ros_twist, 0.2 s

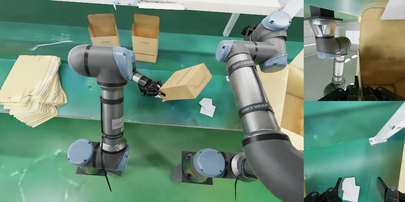R 479 -423 313, 26 -4 -96, -18 -98 0, 66. L 363 -76 145, -57 -81 14, 82 -57 0, 3. Camera -120 -22 955, 47 1 -88, 7 -100 2

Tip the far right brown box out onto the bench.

right_twist: {linear: {x: 0.000, y: 0.000, z: 0.000}, angular: {x: 0.00, y: 0.00, z: 0.00}}
right_gripper: {position: 0.066}
left_twist: {linear: {x: 0.002, y: 0.000, z: 0.002}, angular: {x: 0.00, y: 0.01, z: 0.01}}
left_gripper: {position: 0.000}
